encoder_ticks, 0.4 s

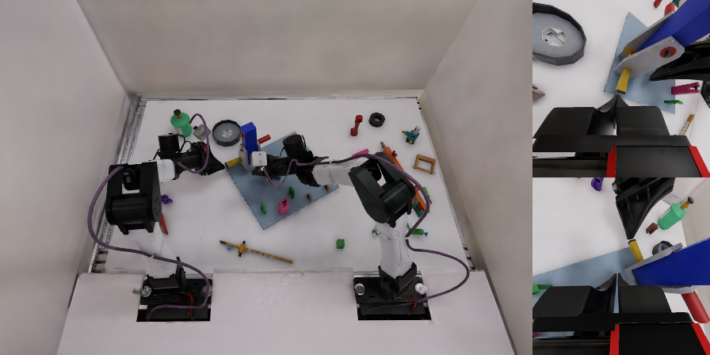R joints 36 119 69 18 -42 -47, 364 85 61, 10 92 -39, 93 6 37, 2. L joints 4 107 54 8 54 10, 400 199 55, 47 -78 -42, -63 -63 45, 2. Camera -169 41 950, 50 1 -87, -1 -100 -1
2463,3407,2837,2253,1568,1509,2,2094,3265,2657,2135,2662,2159,2

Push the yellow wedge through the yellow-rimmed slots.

2463,3407,2837,2253,1568,1509,2,2087,3265,2652,2144,2654,2150,2
